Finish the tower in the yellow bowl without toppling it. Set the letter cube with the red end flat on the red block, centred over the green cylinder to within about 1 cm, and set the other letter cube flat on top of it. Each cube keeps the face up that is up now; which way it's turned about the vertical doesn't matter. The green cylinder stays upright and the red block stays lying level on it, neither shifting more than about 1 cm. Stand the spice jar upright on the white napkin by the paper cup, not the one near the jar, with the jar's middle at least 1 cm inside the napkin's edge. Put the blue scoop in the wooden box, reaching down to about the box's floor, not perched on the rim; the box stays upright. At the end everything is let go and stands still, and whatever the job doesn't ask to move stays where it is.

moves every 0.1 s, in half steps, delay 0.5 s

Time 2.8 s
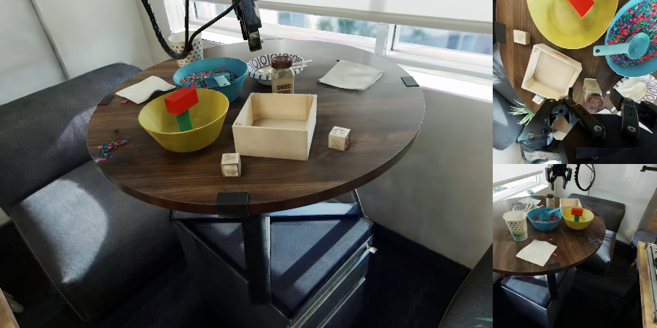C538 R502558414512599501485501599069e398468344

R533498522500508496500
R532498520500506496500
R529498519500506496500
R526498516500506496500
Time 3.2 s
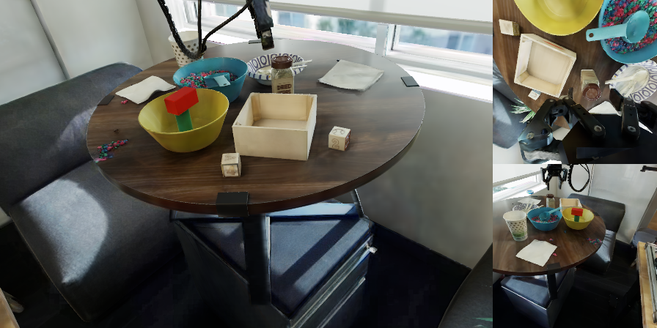C538 R507558417514599501489500599069e401471347

R520498513
R516498510
R512496507
R512496507
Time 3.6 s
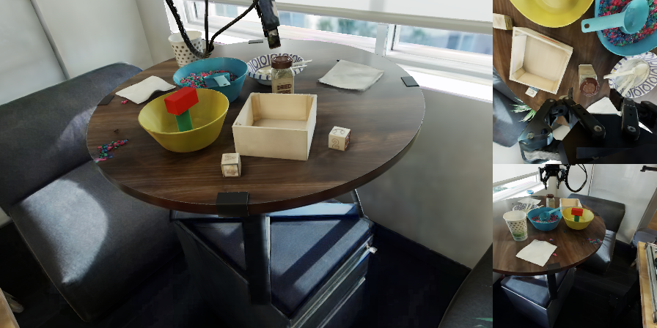C538 R510559420516599502492500600069e403474349

R512496505
R512496505
R509498505
R506498504
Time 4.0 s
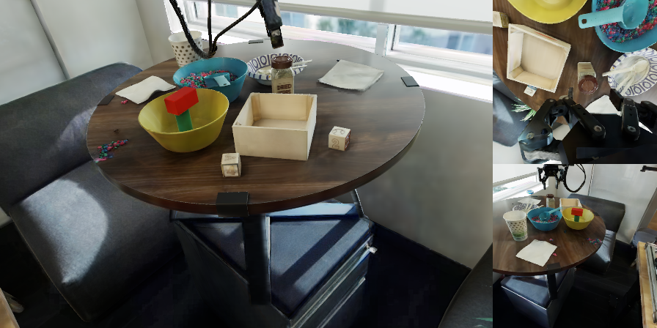C538 R511559420516599502493500600069e404475349

hold
hold
hold
R498500496
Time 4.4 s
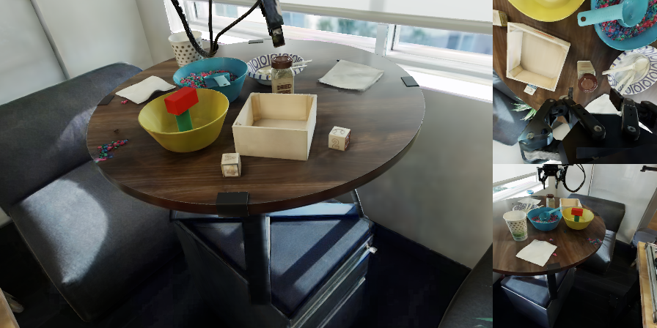C538 R512558421517598502493500600069e404475350

R496500497
R496500497
R496500497
hold
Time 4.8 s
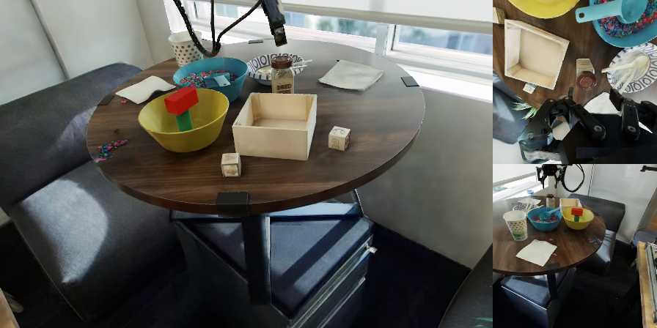C538 R513558421518598501494500600069e404476350

hold
hold
R499528498500496500500
R501550497500492500500
R503566496500490500500
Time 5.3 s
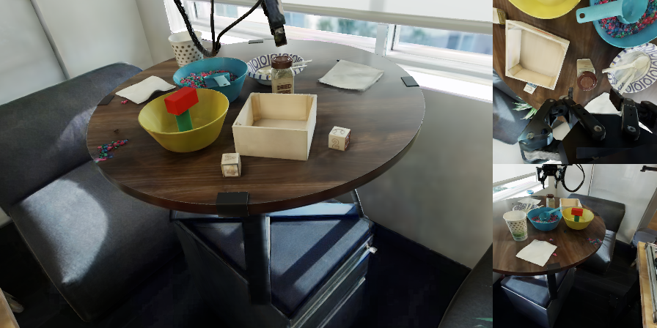C538 R513559421518598501494500600069e404476351

R504570498500490500500
R504562498502490499500
R504550498504492498500
R504538498504492498500
R504528498504492498500
R504522498504492498500
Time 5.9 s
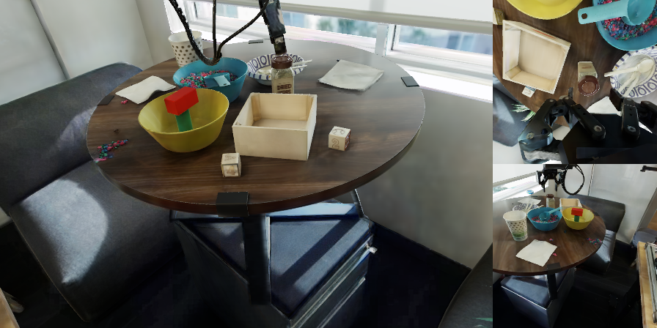C538 R512567421516599500492502600069e405478352

R502522499505492497500
R502524499505494497500
R500526500504494498500
R500522500504494500500
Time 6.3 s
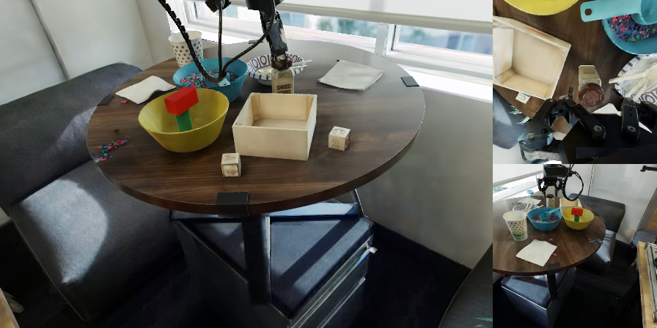C538 R513572421516599499491502600069e407479353

R500516500504494500500
R500510500506494499500
R501508502505494497500
R501506502506494499500
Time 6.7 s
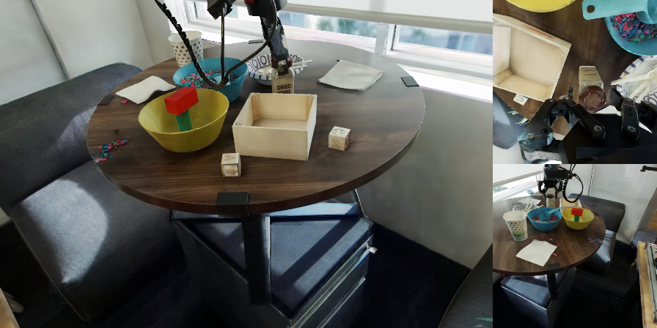C538 R513574420517599499491502600069e407480353

R496506502
R494502501
R494498501
R494496501
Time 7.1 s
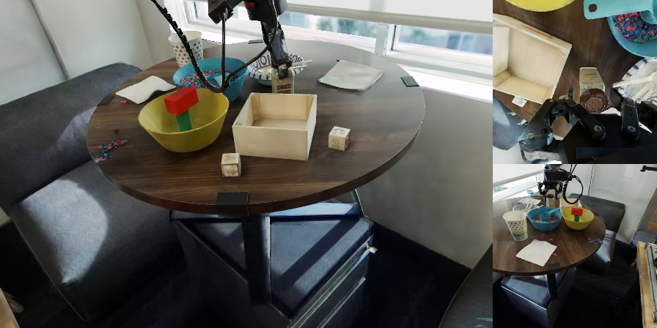C538 R513576420517599500490502599069e407480353

R494494501
R496494500
R496496497
hold
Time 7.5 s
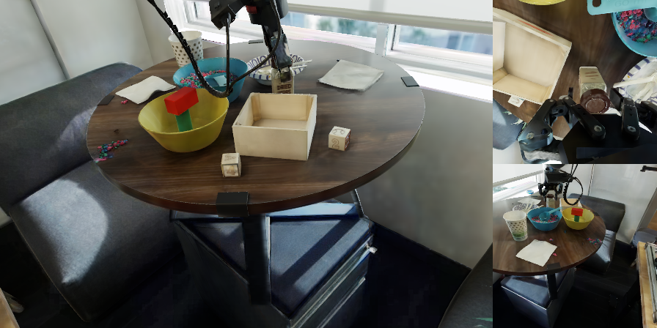C538 R514577420517599502488500599069e408480353

hold
hold
hold
hold
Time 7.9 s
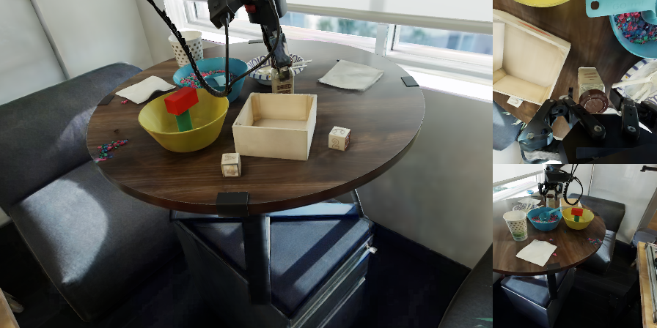C538 R513576421517599503488500599068e407480352

hold
R503500501499500498460
R503500501499500498460
R503500501499500498460
R503500501499500498460
R501500502499500498460
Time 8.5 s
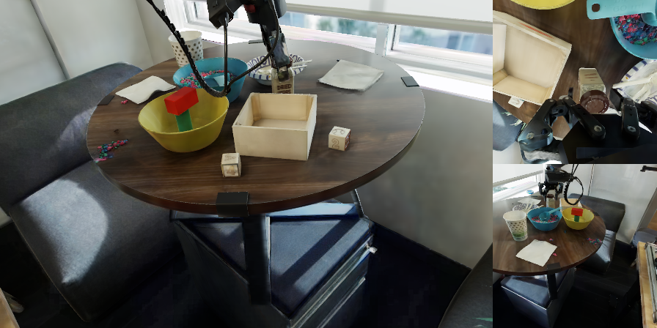C538 R513576420517599502488500599067e407479352

R501500502497500499460
R501468502497500499460
R501436502497500499460
R498390501
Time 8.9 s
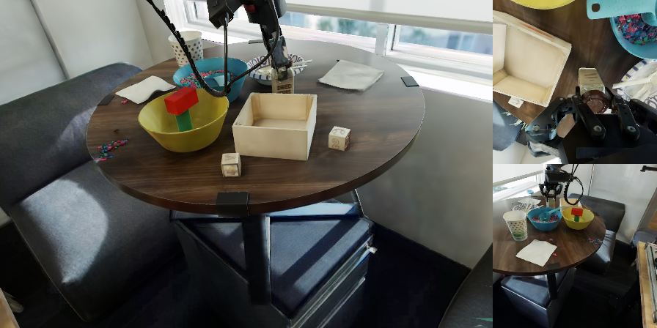C538 R513576420517599503488500599044e407479352

R496352500
R461352512498496501490
R430366525496492500490
R409414532496490500490
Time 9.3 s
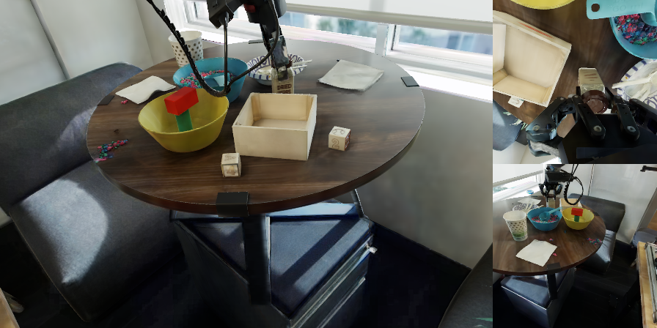C538 R513575421517598503488499599044e406478351

R400456533494490501490
R400486527494494501490
R427498511494498501490
R429500510
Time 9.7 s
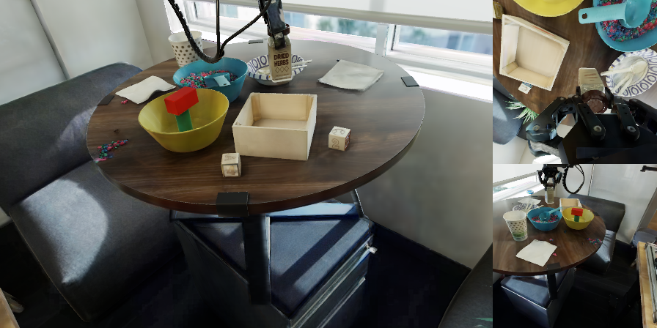C538 R510555423517598504486498599044e402474349

R428498513496500497490
R420496519498498496490
R435494517
R431492518498500496490
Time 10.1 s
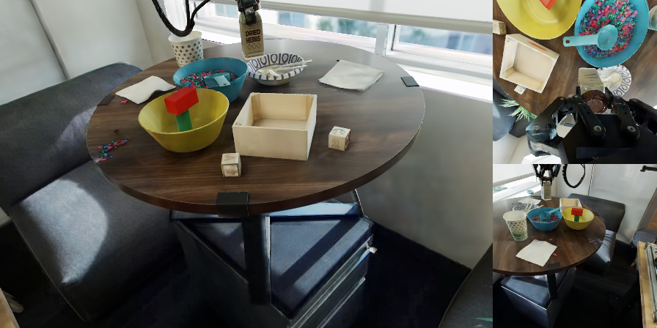C538 R495550431516599505480498598044e396469348

R428492517497500495490
R422494523497498495490
R437494517
R435494518
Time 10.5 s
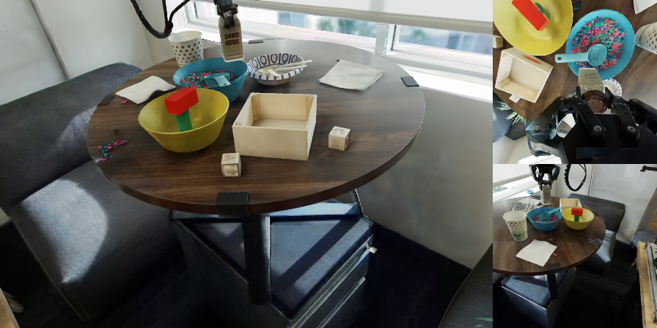C538 R485551435515599505477499597044e391466347

R434494519500500496490
R425494524500498496490
R440492518
R436492520499500494490
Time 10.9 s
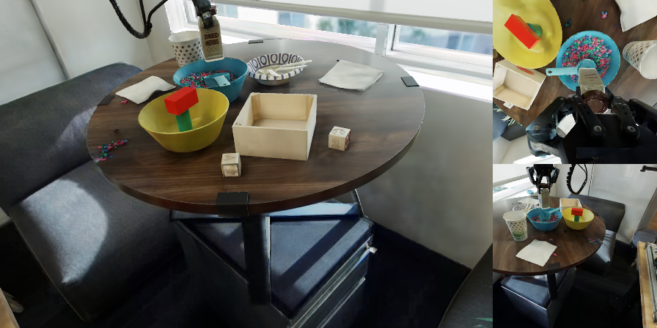C538 R472552440514599505474499597044e387463346

R433494522499500494490
R424494526499498494490
R441494520
R439494521500500496490
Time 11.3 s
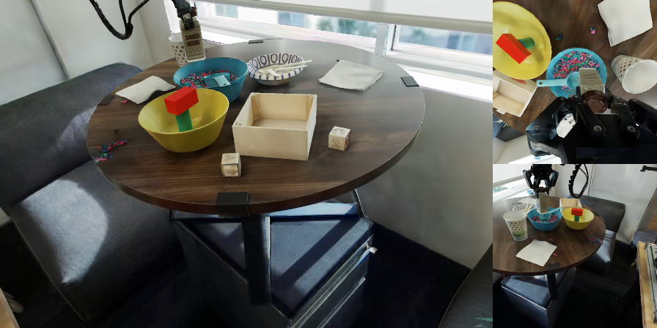C538 R461553444514599505471499596044e383462345

R437494522500500496490
R428494526500498496490
R444492521
R442500522499500494490
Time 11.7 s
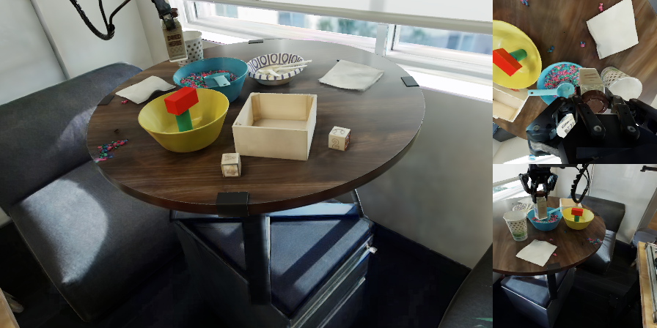C538 R450553449514599506469499595044e380461344

R441508525499500494490
R432514529499498494490
R447510524
R459530520
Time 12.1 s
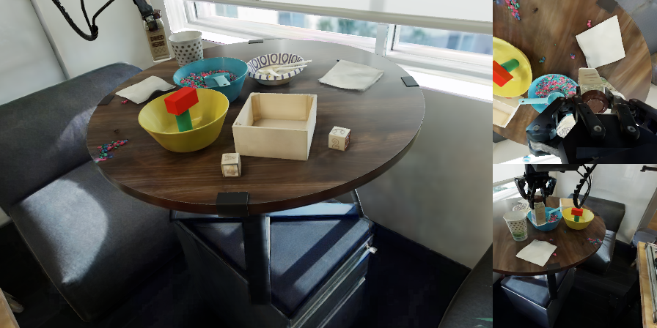C538 R440554453514599506466499594044e378460344

R474546515500500496490
R482556513
R485556514
R493550512
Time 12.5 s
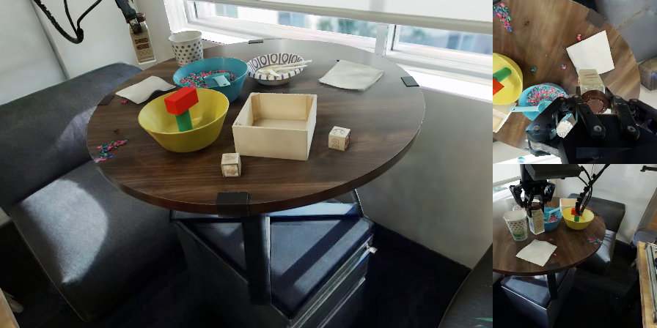C538 R428557457514599506463500593044e376460345

R499540512
R505532511
R509524509
R509520509
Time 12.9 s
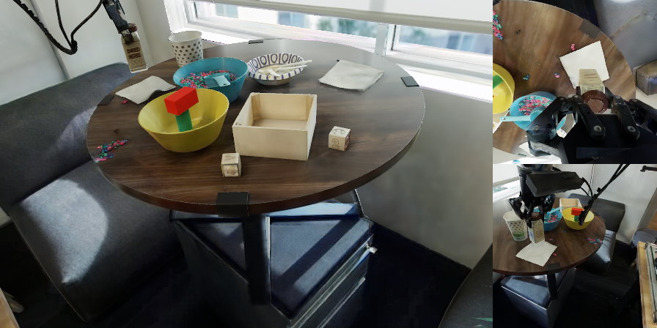C538 R424565458514599506462500592044e376461347

R508518507
R508514507
R510514506
R511514508
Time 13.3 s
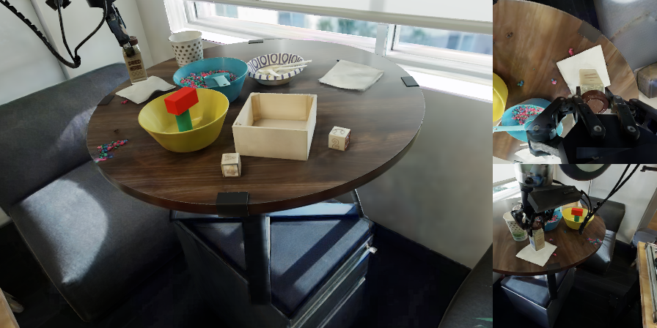C538 R423570458514599506462500592044e376462349

R511510508
R511506508
R511502508
R510498506
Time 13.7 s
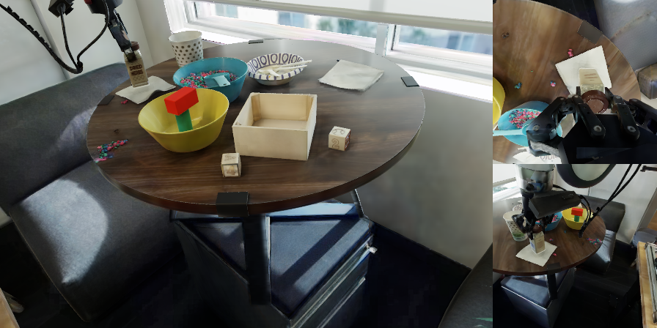C538 R423573458514599506462500592044e377462350

R508498507
R505498506
R505498506
R503498505
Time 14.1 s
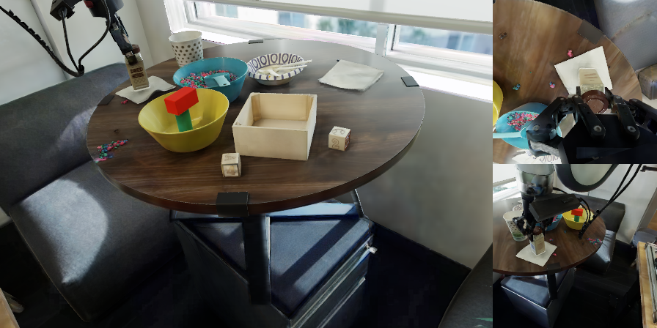C538 R423574458514599506462500593044e377463350

R503500505
hold
hold
hold
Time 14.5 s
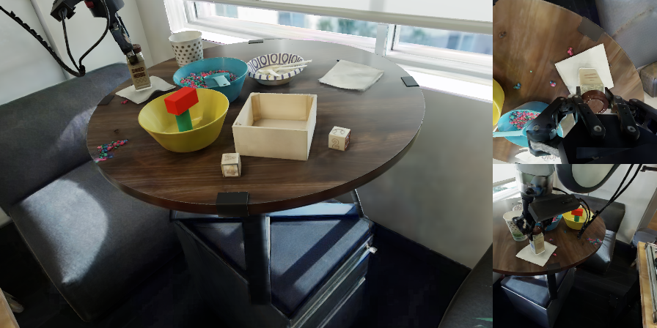C538 R424574459516599506463500593044e377463351

hold
hold
hold
hold
